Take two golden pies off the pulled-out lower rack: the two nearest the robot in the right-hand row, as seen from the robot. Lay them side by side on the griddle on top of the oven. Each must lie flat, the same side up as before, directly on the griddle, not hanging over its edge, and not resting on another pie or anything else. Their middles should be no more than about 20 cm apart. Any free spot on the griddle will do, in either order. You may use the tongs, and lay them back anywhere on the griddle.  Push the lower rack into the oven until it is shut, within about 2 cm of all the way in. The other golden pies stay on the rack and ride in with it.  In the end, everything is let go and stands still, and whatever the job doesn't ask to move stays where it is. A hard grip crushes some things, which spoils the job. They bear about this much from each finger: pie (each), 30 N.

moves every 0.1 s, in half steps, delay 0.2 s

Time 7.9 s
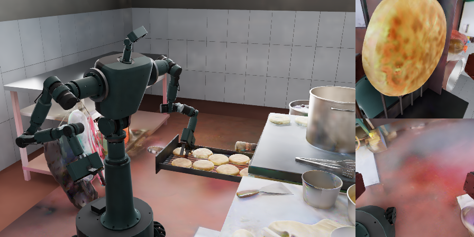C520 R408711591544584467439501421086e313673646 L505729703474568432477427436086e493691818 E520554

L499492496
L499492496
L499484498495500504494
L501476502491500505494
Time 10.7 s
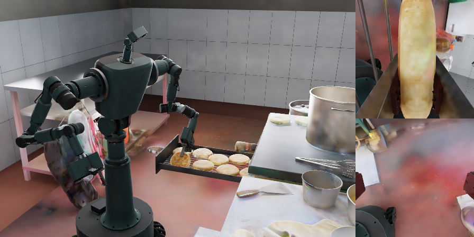C520 R408711591544584467439501421086e313673646 L504725699471559424480419445016e492690820 E520554

L504476511
L504476513497500503500
L505476511495500504500
L505476511494500502500
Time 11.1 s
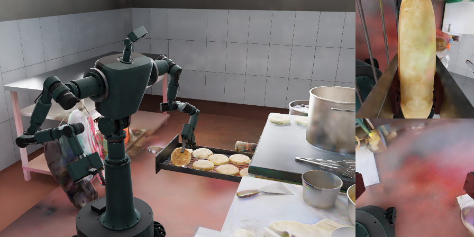C520 R408711591544584467439501421086e313673646 L504719702470556423481417447016e493689823 E520554

L504476511
L502486508498500501500
L501496504
hold
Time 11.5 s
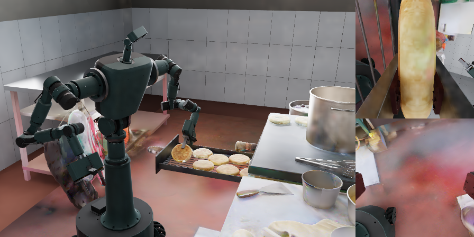C520 R408711591544584467439501421086e313673646 L505715704470553421482415450016e494687826 E520554

hold
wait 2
L519496486498496499504e510504491
L566486457497484497500e527512465
L624466420494470495500e548520433
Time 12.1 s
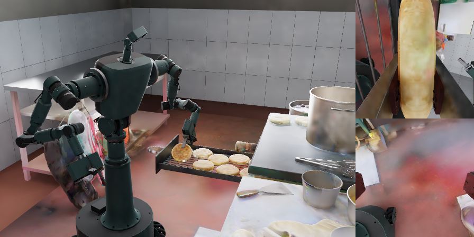C520 R408711591544584467439501421086e313673646 L506714705470553421483415450017e495686827 E520554

L667436390486462494500e567520404
L690400375479458494500e581512388
L692366375475456495500e588498377
L674342384471460494500e585484380
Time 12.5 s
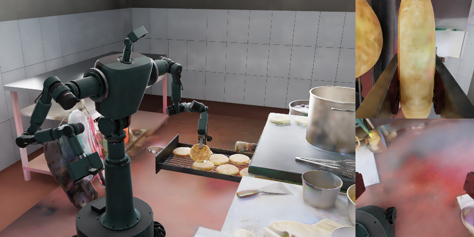C520 R408711591544584467439501421086e313673646 L534705686491548412493412453017e506690811 E520554

L644338402470468497500e576474393
L604362429474478497500e560470417
L559408459485488498500e537478449
L521464485494496500500e512492479
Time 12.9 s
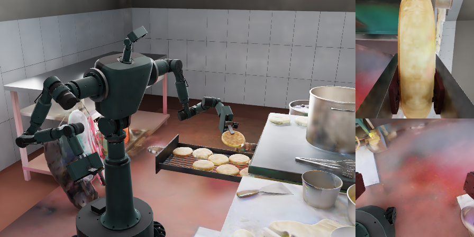C520 R408711591544584467439501421086e313673646 L567678665516531406502405469017e522687790 E520554

L503494497
hold
hold
hold
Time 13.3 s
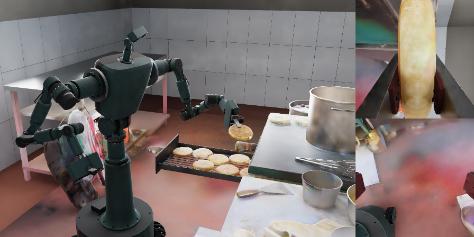C520 R408711591544584467439501421086e313673646 L574667659521524405503403476017e526685782 E520554

L518502497502496499500e503496491
L566502490506484500500e511488461
L616500483513472502500e520476429
L645494481516464505500e526460402
L649486479516462510500e527448389
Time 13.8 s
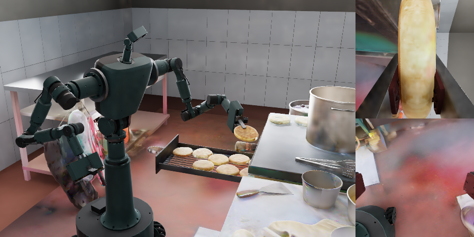C520 R408711591544584467439501421086e313673646 L580667658526527407504404473017e527684779 E520554

L626484480514464512500e523438390
L593486484515468514500e517436405
L560484484512476513500e510442424
L531486486506488506500e504462453
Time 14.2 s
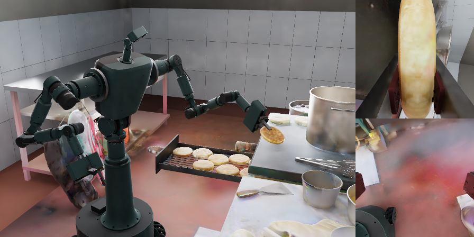C520 R408711591544584467439501421086e313673646 L613667654549543424523410463017e532673756 E520554

L511494495e501486483
hold
hold
hold
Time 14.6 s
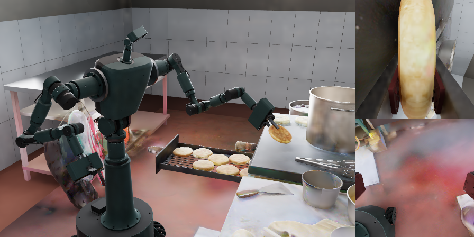C520 R408711591544584467439501421086e313673646 L619665652553548430530413462017e533666747 E520554

hold
L500512500
L500524500
L500530500
L500530500
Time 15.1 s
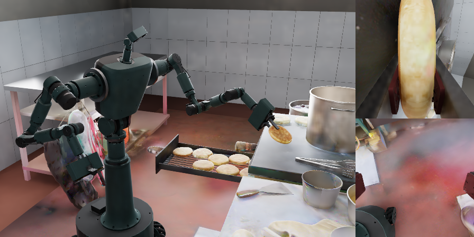C520 R408711591544584467439501421086e313673646 L619666652553548430529412462017e533666747 E520554

L500518500
L500512500
L500512500
L500508500502498499521
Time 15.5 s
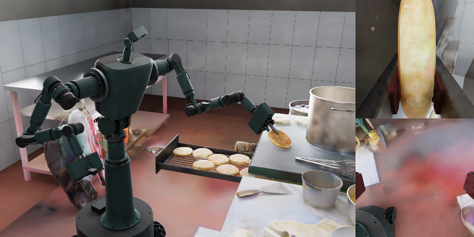C520 R408711591544584467439501421086e313673646 L619671652553548430530413462017e532668748 E520554

L500502500500498500521
L500502500501500502509
hold
hold
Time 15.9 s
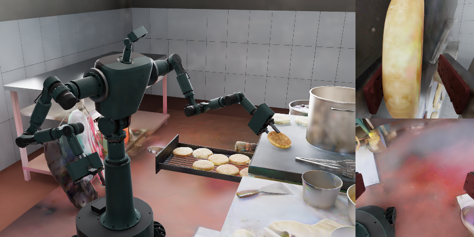C520 R408711591544584467439501421086e313673646 L619672652554548431529412462037e531668748 E520554

hold
L500500500500500500520
L500500500500500500520
L500500500500500500507
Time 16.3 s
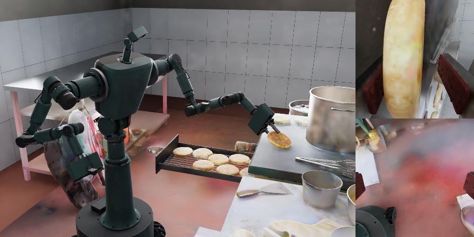C520 R408711591544584467439501421086e313673646 L619672652554549431530413461044e531668748 E520554

hold
hold
hold
L500502500500500500521
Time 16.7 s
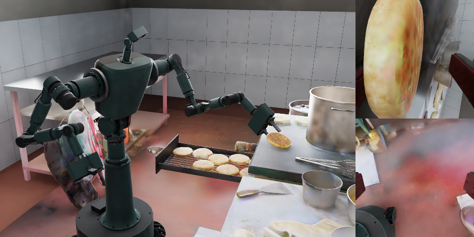C520 R408711591544584467439501421086e313673646 L619672652554549431530413461057e531668748 E520554

L500502500500500500521
L500500500500500500507
hold
hold
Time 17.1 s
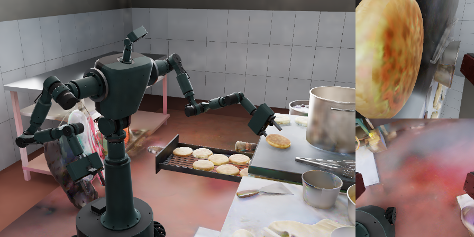C520 R408711591544584467439501421086e313673646 L619672652554549431530413461079e531668748 E520554

hold
L493502511
L485500519
L484502522
L484504522
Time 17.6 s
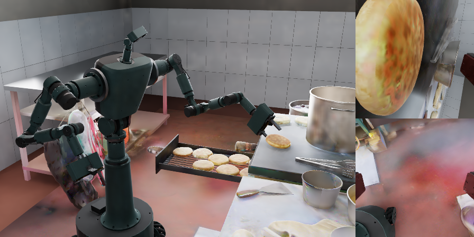C520 R408711591544584467439501421086e313673646 L618672653553548431530413462078e531669748 E520554

L483504520
L489502512
L494490508500500500508
L494478508500500500508
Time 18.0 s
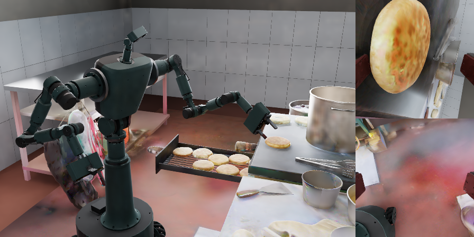C520 R408711591544584467439501421086e313673646 L615673658553549431530413462078e528673751 E520554

L492476509
L492476509
L495476510
L495476510
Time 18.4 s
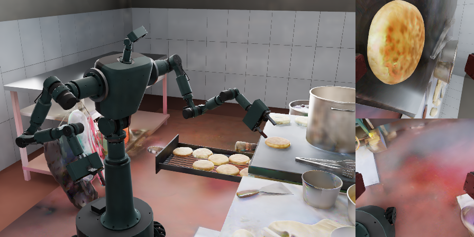C520 R408711591544584467439501421086e313673646 L613668660554549431530413462086e528673751 E520554

L494474508
L492474509
L495486506
hold
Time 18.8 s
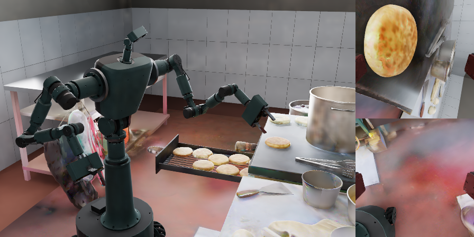C520 R408711591544584467439501421086e313673646 L612664661554549431530413462086e529672751 E520554

hold
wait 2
L484508503503506501500e498506507
L437526513509524501500e491522524
L382544526515544502500e480540544
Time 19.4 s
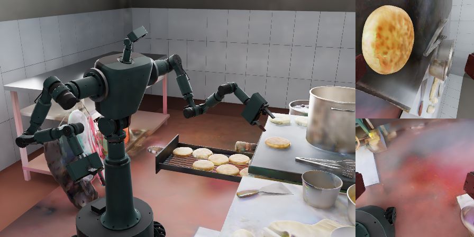C520 R408711591544584467439501421086e313673646 L611662662553549431530413461086e529673752 E520554

L342552537518558498500e474546556
L326546546517566495500e468546560
L341534547513560494500e472536553
L398522536507538496500e482524535
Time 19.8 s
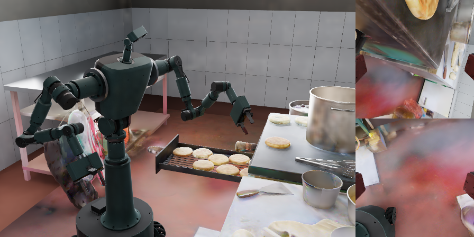C520 R408711591544584467438501421086e313673646 L584669668527557422511418444086e526679760 E520554

L461510516502514499500e492510515
L494502502
hold
hold
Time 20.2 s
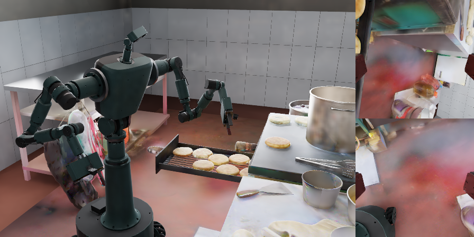C520 R408711591544584467439501421086e313673646 L565673674509560420495420440086e522684767 E520554

hold
L488524510502506499500e495508516
L460586533509520501500e478526557
L425650567516532505500e458538601
L392678596518540509500e443538633
L376668608514540512500e439526639
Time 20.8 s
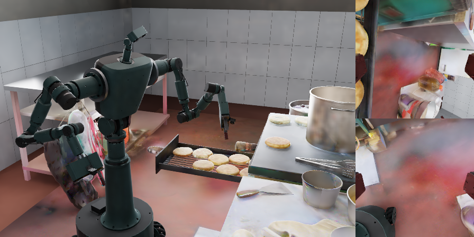C520 R407711591544584467438501421086e313673646 L559685679500563422488423438086e519687775 E520554

L387632600510534513500e445510620
L425578568505520511500e465502576
L469530528502506506500e485500532
L494506506
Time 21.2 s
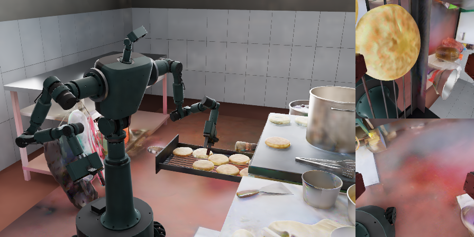C520 R407711591544584467438501421086e313673646 L537715697477568431476427436086e509692799 E520554

hold
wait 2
L504512501
L506524500
L506526500
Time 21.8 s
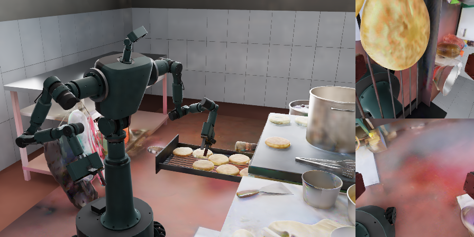C520 R408711591544584467439501421086e313673646 L534718701473568432477427436086e507692803 E520554

L506524500499502498500
L501522496
L497520490
L494512487
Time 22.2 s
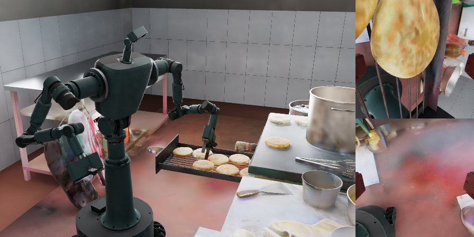C520 R408711591544584467439501421086e313673646 L535724701474568432475427436086e506692803 E520554

L493504483
L492500481
L494500481
L494500481
